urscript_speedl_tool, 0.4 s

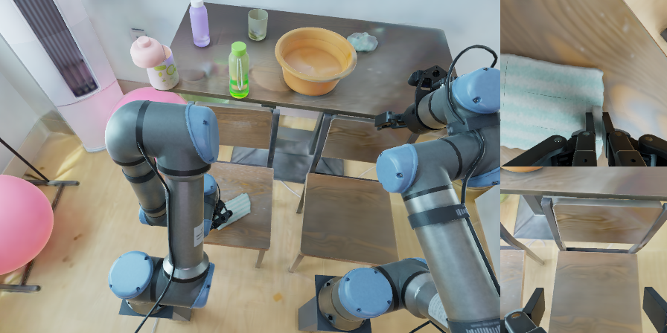R 399 620 505, 3 89 46, 100 2 -9, 87. L -125 1161 460, 0 100 0, -74 0 -68, 9. Camera 1180, 2 85 52, 100 -3 0

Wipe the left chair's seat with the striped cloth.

speedl(in_tool([0.000, 0.000, 0.000, 0.00, 0.00, 0.00]), a=5) # right
rq_move(1) # right
speedl(in_tool([-0.006, -0.105, 0.002, -0.01, 0.00, -0.97]), a=5) # left
rq_move(255) # left
